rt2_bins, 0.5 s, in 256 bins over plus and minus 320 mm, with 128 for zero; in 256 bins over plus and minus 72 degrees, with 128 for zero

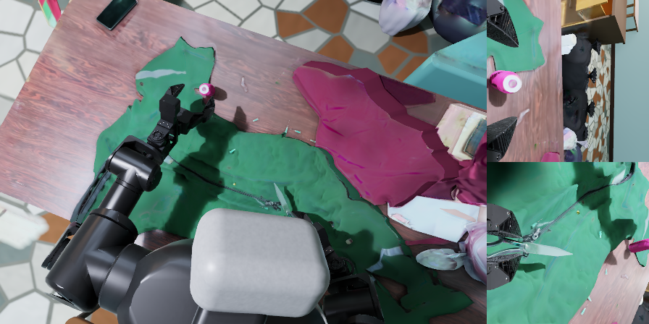R 222 -96 88, 42 56 -71, 80 -60 -1, 21. L 481 305 139, 91 -5 -42, -5 -100 0, 92. Camera 137 23 1185, 17 7 -98, 37 -93 0

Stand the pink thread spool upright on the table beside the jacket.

0 128 128 128 128 128 128 255 131 128 122 130 127 130 0
